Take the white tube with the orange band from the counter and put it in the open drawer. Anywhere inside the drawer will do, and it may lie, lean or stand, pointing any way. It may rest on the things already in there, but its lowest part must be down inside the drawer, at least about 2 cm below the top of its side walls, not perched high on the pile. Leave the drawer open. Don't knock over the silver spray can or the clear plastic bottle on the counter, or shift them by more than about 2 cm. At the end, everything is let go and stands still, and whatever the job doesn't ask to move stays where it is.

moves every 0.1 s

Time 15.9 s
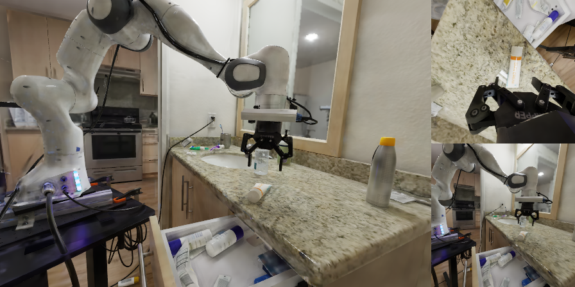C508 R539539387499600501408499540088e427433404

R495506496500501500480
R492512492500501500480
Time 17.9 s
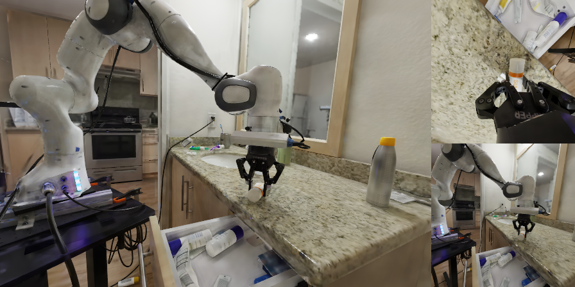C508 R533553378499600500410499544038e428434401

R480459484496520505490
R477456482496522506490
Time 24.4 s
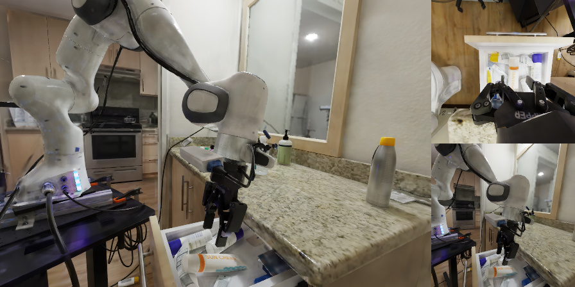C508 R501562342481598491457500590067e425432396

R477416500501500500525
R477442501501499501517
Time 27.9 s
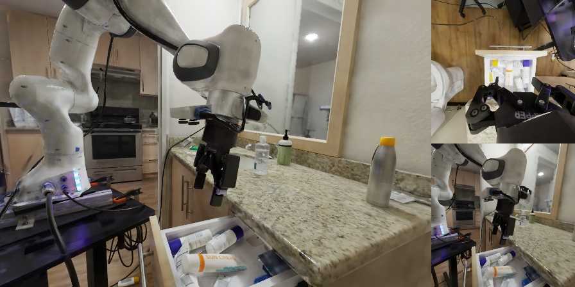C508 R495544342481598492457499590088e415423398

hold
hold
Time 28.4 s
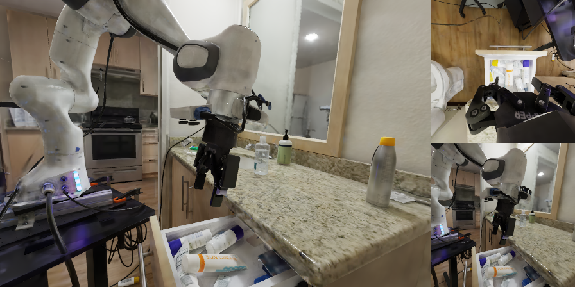C508 R495544342481598492457499590088e415423398

done
